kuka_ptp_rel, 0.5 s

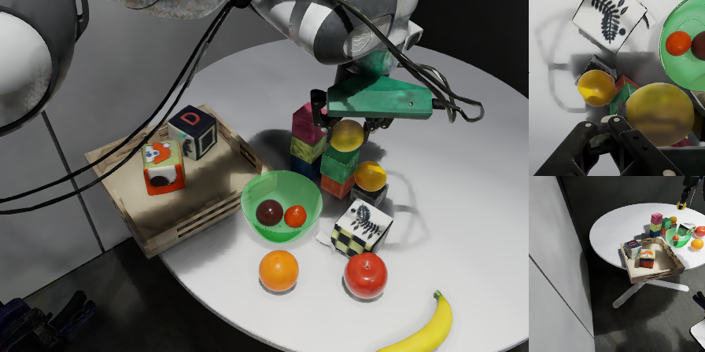R joints -17 39 5 -84 3 126 -51, 718 -143 212, 8 9 -99, -60 80 3, 57. Camera 162 -402 746, 54 42 -73, 62 -79 0

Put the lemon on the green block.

PTP_REL {A1 2.60, A2 11.26, A3 -0.09, A4 12.66, A5 -0.68, A6 -1.15, A7 2.83}
GRIP(17.6)
